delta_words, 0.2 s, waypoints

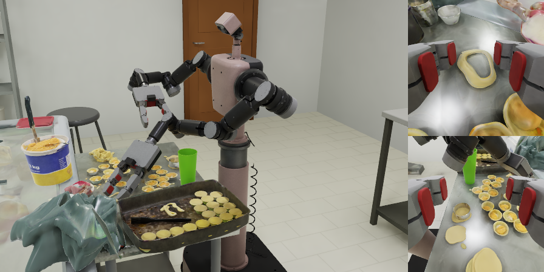R -218 643 1949, 32 41 -85, -94 3 -34, 105. L -369 825 1550, -50 60 -63, -77 3 64, 70. Base. Camera 845, 0 34 94, 100 0 0

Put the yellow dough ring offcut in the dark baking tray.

R right 0 open 1 L away 1 tipaway 0 close 4
